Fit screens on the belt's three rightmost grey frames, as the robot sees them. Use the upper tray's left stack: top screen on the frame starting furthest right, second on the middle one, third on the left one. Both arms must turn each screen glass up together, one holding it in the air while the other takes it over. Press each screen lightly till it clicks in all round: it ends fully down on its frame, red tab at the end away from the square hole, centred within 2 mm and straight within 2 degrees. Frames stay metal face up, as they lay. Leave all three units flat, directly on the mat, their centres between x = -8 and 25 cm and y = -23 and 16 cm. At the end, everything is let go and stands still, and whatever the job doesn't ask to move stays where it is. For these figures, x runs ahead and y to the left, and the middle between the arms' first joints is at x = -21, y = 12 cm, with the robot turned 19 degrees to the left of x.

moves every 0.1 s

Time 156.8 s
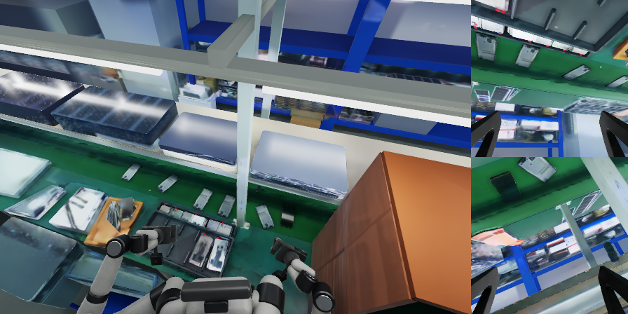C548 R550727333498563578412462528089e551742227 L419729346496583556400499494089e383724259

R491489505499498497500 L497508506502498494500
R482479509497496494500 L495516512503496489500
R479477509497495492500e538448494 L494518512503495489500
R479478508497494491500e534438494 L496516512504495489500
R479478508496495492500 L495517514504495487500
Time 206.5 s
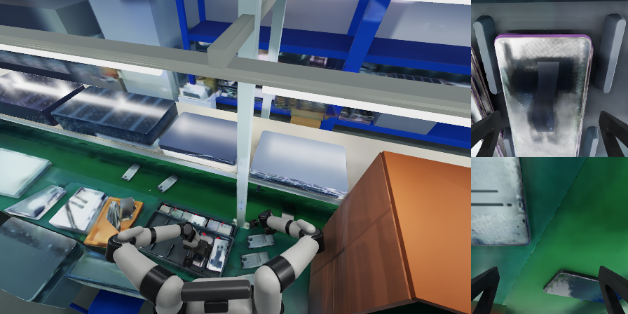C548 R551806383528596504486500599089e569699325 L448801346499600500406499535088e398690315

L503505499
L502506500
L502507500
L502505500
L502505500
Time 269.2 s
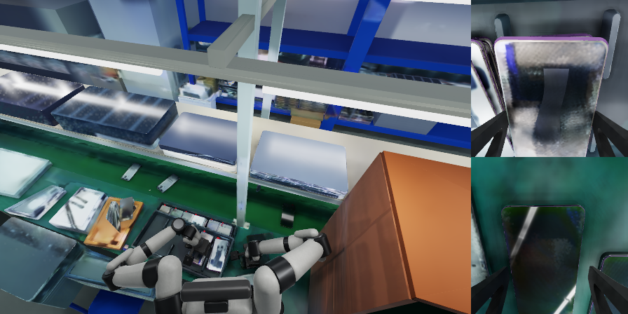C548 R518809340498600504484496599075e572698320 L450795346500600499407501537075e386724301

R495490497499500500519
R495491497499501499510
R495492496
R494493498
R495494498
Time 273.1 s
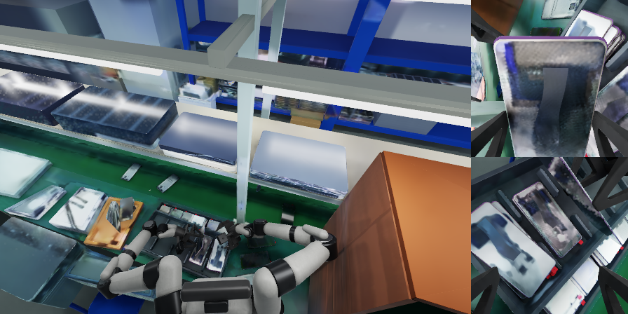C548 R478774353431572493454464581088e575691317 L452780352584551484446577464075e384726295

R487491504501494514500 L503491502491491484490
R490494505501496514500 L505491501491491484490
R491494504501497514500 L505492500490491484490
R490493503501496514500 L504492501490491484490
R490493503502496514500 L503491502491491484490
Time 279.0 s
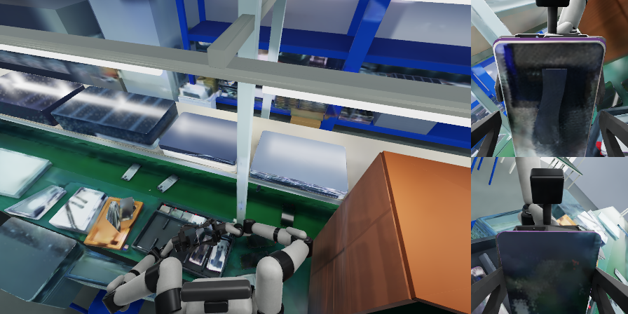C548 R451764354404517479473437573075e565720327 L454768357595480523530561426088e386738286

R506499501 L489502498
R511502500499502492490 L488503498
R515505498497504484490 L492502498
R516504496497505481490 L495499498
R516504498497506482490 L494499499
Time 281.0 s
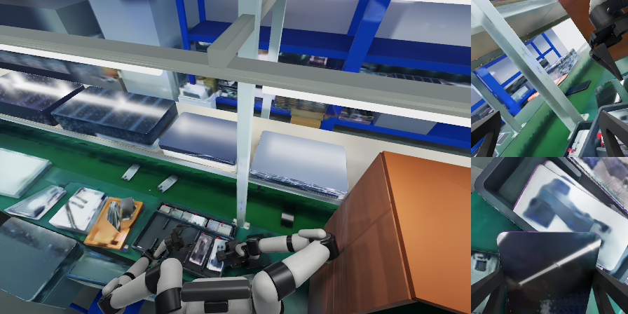C548 R491789334461592501467485593075e574689316 L446765356595479523531561427088e384736283

R516516481500504490490e492500508 L497500499
R516517482500504489490 L497500498
R518519480499505489490 L496499498499500501500
R515520475498505491490 L496499498
R516522473497505491490 L497499498e499501494
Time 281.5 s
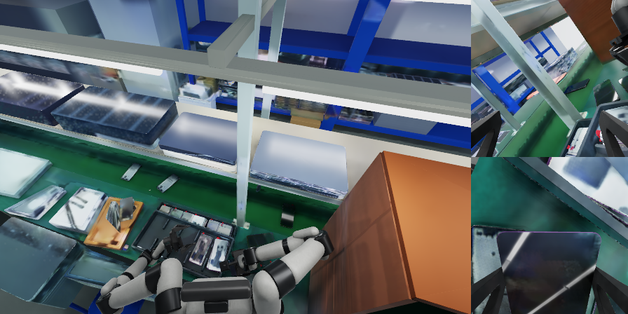C548 R502798326481598504475491596075e571693319 L444765355595480523531561427088e384734282

R514521475497505492490 L497499499e499503493
R509515482498503495490 L498501498
R508513485498503495490 L498502499
R510513488499504495490 L498499500
R508513487499503496490 L498500500
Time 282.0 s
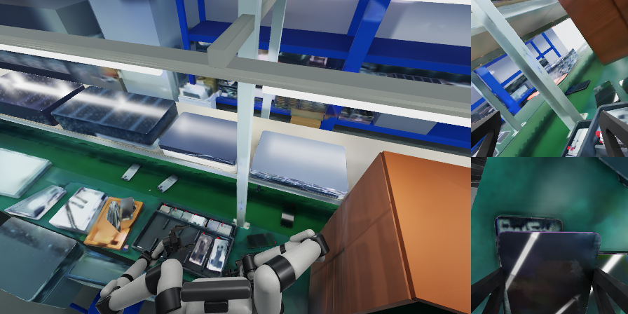C548 R508805317491600502481496598075e571702321 L444764355595480523531560427088e384735281

R506510492500502496490 L498499500
R504508493499502497490 L498499500
R502506495 L498500500e499502494
R503505498500501498490 L498500500e500503493
R504505498
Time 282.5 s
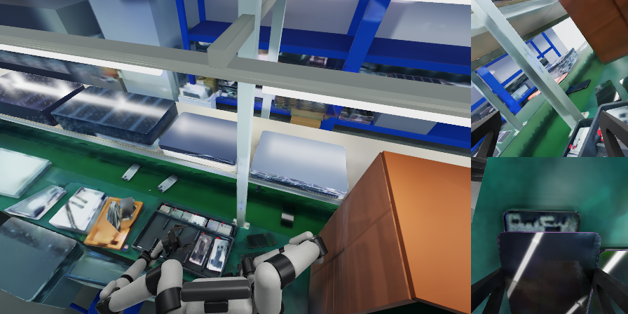C548 R510808314496600501484498599075e571707321 L443764355595480523531561427088e384736280

R502505497500501498490 L500501498
R501504498e503512495
R501504498500501499490e504512494
R502503497
R501501497
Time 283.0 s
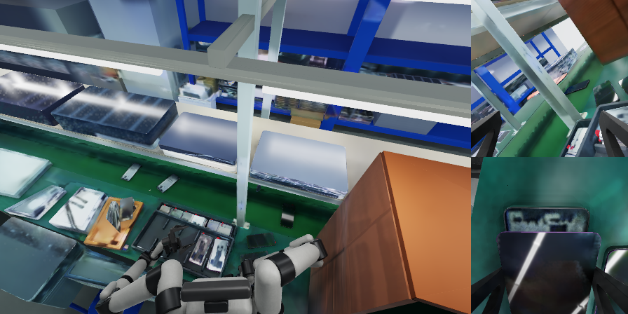C548 R511810313498600502485498599075e572711319 L443764355595480523531560426088e384736280

Le500503495
Le500503495
hold
hold
hold
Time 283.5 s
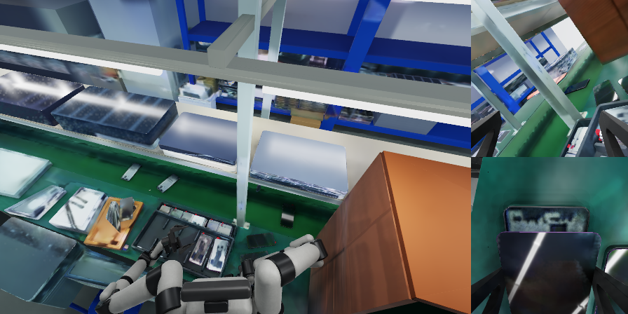C548 R512810313498600502485498599075e572711319 L443764355595481523530561427088e384736279

hold
R496502499
R494503498500501499490
R495503499
R495503499
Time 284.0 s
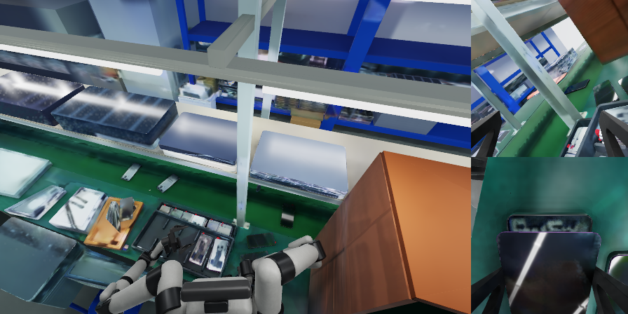C548 R510811311498600501486498599075e572714319 L443764354595480523530561426088e384736279

R496504500
R496504501500501500490e501511497
R498505502e502510496
R500506499
R501505498
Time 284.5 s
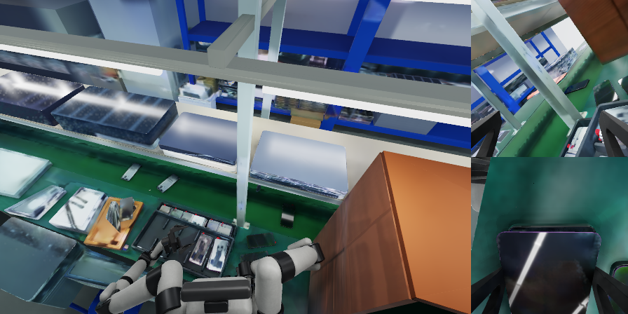C548 R508813311498600501487499599075e572718318 L443764355595481523530561426088e384736279

R501503501
R502502503
R501501503
R501501503
R501501503
hold
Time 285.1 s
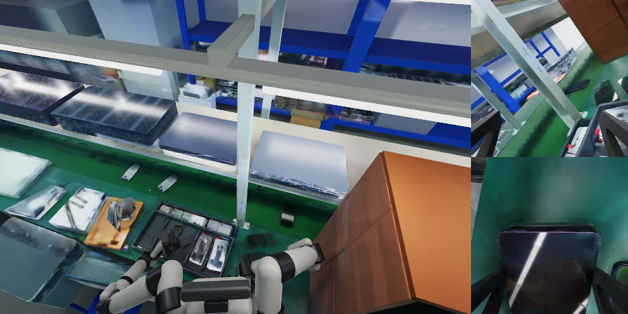C548 R509814311498600501487499599075e572718318 L443764355595481523530561426088e384736279

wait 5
R500501500
R501503500
R501503500
R500503500
R499503499
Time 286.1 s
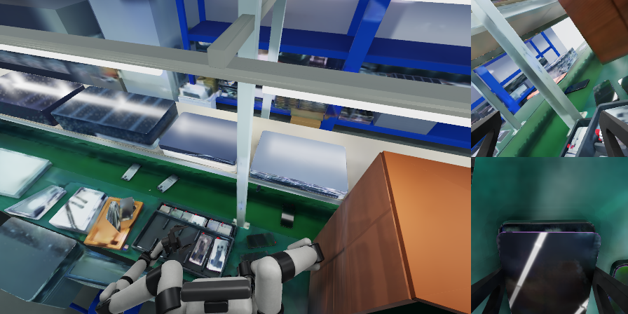C548 R510814312499600502487498599075e572719318 L443764355595481523530561426088e384736279

R499502498
R498501498499500501515
R498501498499500501515e502504496
R499501499500500500512e502504496
R500500497
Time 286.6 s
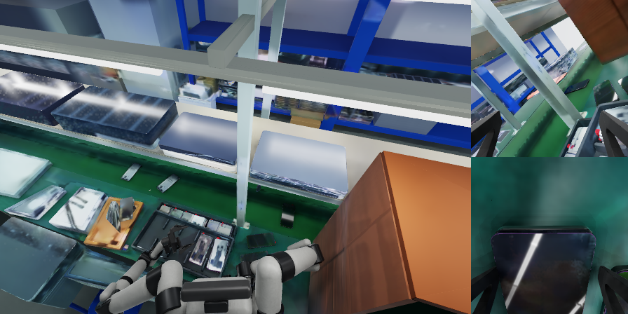C548 R509816312499600502487498599088e572720318 L443764355595481523530561426088e384736279

R500499496
hold
hold
R501498500
R501496500
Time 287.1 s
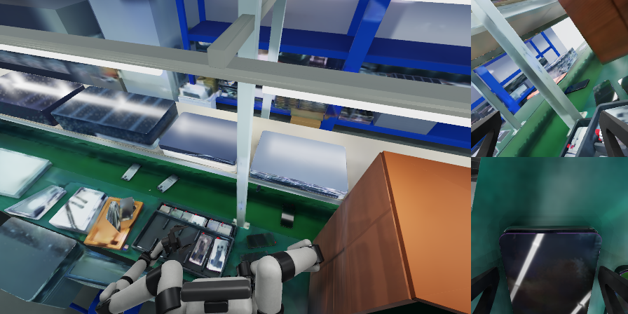C548 R509815311499600501487499599088e572720318 L443764355595481523530561426088e384736279

R501494501
R501496501
R501496502
R501495502
R501494502
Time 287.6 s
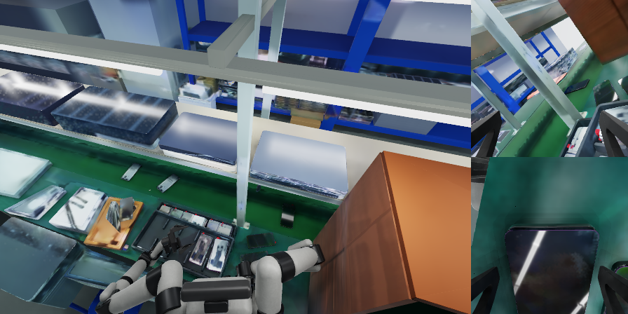C548 R508813311498600501487499599088e573719318 L443764355595481523530561426088e384736279

R503497501500500500460
R506499501500500500460
R507501500500500500475
R504501501500500500495
R504501501
